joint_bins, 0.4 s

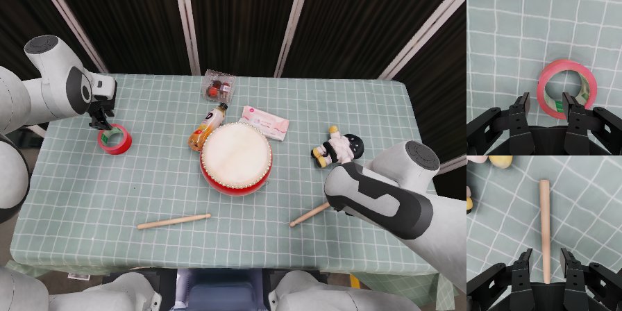R joints -1 -16 -28 -170 -5 149 -5, 268 -365 85, -6 14 -99, -90 -43 0, 35. L joints 6 18 6 -126 -3 144 56, 543 362 99, 0 1 -100, -100 -5 0, 42. Camera 116 -46 848, 37 -1 -93, -1 -100 1

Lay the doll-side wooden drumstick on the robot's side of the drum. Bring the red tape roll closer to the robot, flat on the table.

131 135 123 128 133 134 119 107 129 135 128 134 127 129 130 127
